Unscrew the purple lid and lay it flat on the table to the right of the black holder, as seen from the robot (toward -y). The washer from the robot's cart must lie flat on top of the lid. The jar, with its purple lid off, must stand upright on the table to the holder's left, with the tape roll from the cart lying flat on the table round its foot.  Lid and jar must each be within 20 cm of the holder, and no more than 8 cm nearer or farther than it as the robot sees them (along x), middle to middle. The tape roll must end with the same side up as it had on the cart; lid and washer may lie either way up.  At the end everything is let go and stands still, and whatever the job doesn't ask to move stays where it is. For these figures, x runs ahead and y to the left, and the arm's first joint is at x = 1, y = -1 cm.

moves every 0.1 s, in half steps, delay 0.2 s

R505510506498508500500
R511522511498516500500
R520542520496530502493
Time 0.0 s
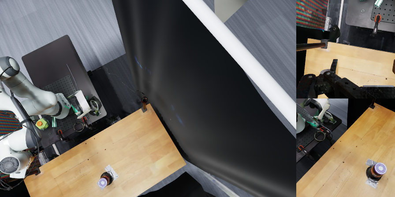C578 R326780223468595503575524562088e304714332

R531558527494540503493
R537570531492550503491
R537578533492554503500
R535580533490556503492
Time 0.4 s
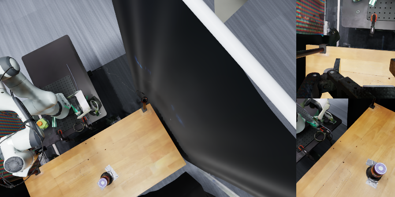C578 R330786227467594507583526549080e305714332

R535580533490558503495
R533578533490558503492
R533576533490558503500
R533576533490558503493
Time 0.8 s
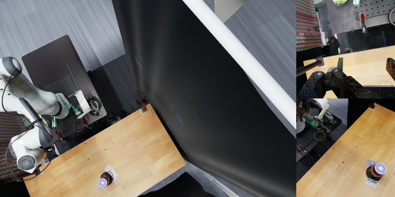C578 R335797232468594512593529524071e308713331

R535576533490558503500
R535578533490560503491
R535578533490560503495
R533578533490560503492
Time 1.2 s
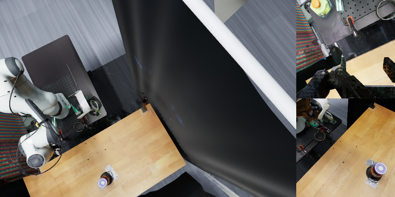C578 R341808237470594517595531496063e311712330

R534576535490558503500
R534576535490558503492
R534576535490558503495
R533576533490560503492
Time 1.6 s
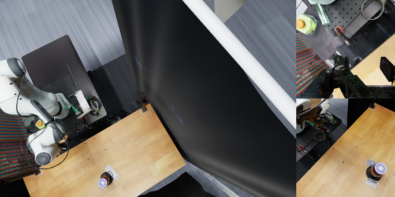C578 R347819242474594521590531469054e314712328

R533576533492560503500
R533578533492560503492
R533578533492560503495
R532582535492558505491
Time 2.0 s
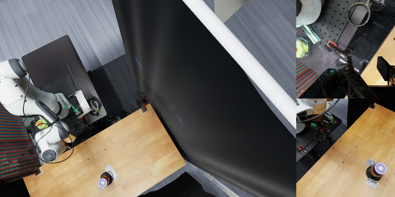C578 R352830247479595523577531444044e317711326

R530586535492556505495
R521568528494542503500
R513570527496536502500
R511576527496534502500
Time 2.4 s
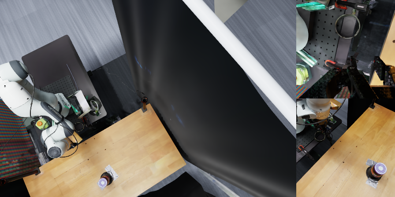C578 R357842252484596524560529426035e320710322

R511586529496534502500
R506568523498526502500
R500564522498518502500
R498558518500514500500
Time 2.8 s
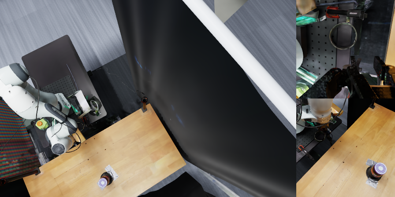C578 R359853255486596524549528417035e322709316

R498556516500512500500
R495550515500510500500
R497544512500508500500
R499532510500506500500
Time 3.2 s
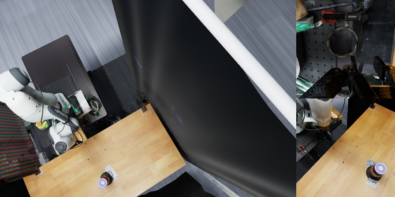C578 R358860257487596524546528415035e325709309

R499526508
R497522508
R497520506
R495520507
